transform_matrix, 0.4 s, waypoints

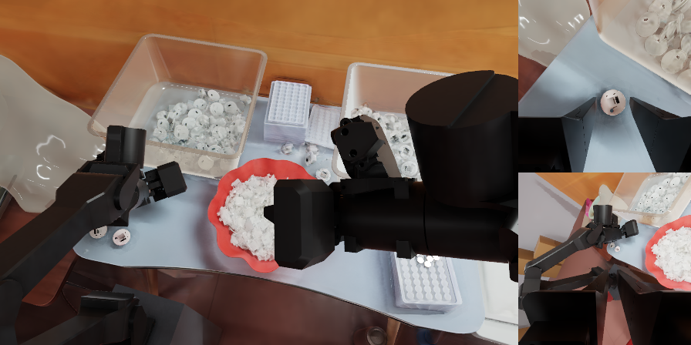R 157 99 322, 5 83 -55, 51 -50 -70, 10. L 246 397 39, 39 31 -87, 61 -79 -1, 40. Camera 27 82 636, 48 13 -87, 26 -97 -1
right matrix: 0.860 0.508 0.055 0.157 0.240 -0.496 0.834 0.099 0.451 -0.704 -0.548 0.322; gripper: 0.010
left matrix: 0.689 0.613 0.386 0.246 0.529 -0.790 0.310 0.397 0.495 -0.010 -0.869 0.039; gripper: 0.040

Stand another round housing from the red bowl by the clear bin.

left matrix: 0.759 0.329 0.561 0.218 0.225 -0.942 0.249 0.324 0.611 -0.063 -0.789 0.137
